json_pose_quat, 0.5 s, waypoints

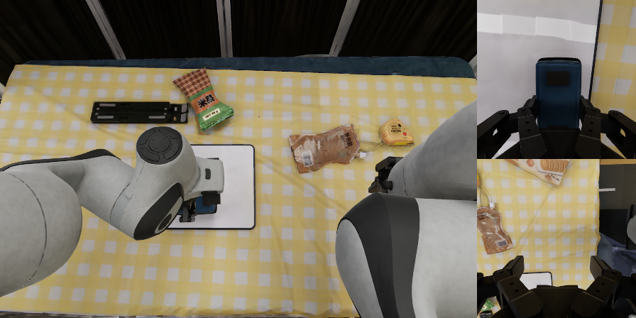R 332 -256 308, 1 0 -100, -100 3 -1, 85. L 414 88 59, 0 0 -100, -100 -8 0, 49. Camera 207 -50 858, 37 3 -93, 4 -100 -2
{"right": {"position": [0.332, -0.256, 0.308], "rotation": [0.003, -0.698, 0.716, -0.002], "gripper": 0.085}, "left": {"position": [0.414, 0.088, 0.059], "rotation": [0.001, 0.736, -0.677, -0.002], "gripper": 0.049}}

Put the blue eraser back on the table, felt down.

{"left": {"position": [0.261, 0.043, 0.062], "rotation": [0.000, 0.737, -0.676, 0.001], "gripper": 0.007}}
